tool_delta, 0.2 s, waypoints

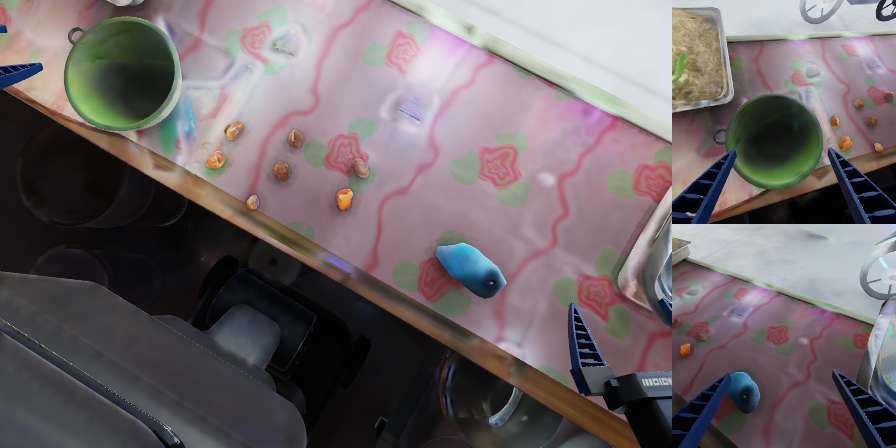R 309 461 -60, -6 57 82, 100 3 5, 101. L -458 465 284, 57 67 47, 72 -14 -68, 90. Camera 704, -5 99 10, 100 5 0

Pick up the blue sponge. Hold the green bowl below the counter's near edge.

R467488523518495491494 L477476514503486481490
